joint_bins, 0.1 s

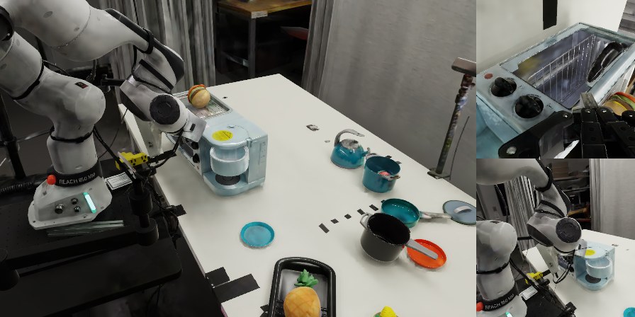R joints 39 -38 -62 -176 49 151 -61, 318 86 215, 29 75 -59, -11 64 76, 0. Camera 54 -949 805, 34 76 -56, 91 -41 0

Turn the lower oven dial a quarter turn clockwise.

153 131 107 135 167 129 87 1
